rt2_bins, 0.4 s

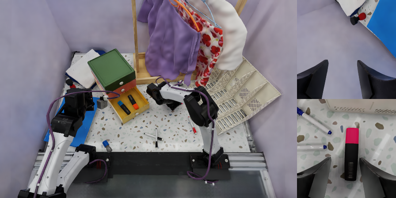R 341 -154 38, 42 -66 -62, -86 -51 -5, 55. L 249 353 261, 82 20 -54, -55 1 -83, 55. Camera -167 11 968, 49 0 -87, 0 -100 0

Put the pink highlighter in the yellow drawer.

0 130 125 122 127 129 127 90 128 128 128 128 128 128 92
